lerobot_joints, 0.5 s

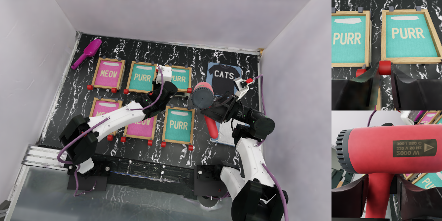R joints -13 67 27 70 -82 87, 233 -183 282, 35 93 6, 54 -15 -83, 54. L joints -50 112 81 -10 -37 -27, 388 -24 117, 85 -7 -53, -8 -100 -1, 20. Camera 38 -43 856, 30 0 -95, 4 -100 1
{"right_j1.pos": -13.4, "right_j2.pos": 66.7, "right_j3.pos": 26.7, "right_j4.pos": 70.2, "right_j5.pos": -81.6, "right_j6.pos": 86.9, "right_grip.pos": 62, "left_j1.pos": -49.7, "left_j2.pos": 112.0, "left_j3.pos": 81.0, "left_j4.pos": -10.1, "left_j5.pos": -36.7, "left_j6.pos": -27.1, "left_grip.pos": 23}

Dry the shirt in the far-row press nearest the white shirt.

{"right_j1.pos": -12.4, "right_j2.pos": 69.7, "right_j3.pos": 28.6, "right_j4.pos": 67.4, "right_j5.pos": -78.2, "right_j6.pos": 86.5, "right_grip.pos": 40, "left_j1.pos": -51.8, "left_j2.pos": 113.6, "left_j3.pos": 72.7, "left_j4.pos": 0.6, "left_j5.pos": -39.9, "left_j6.pos": -28.8, "left_grip.pos": 19}
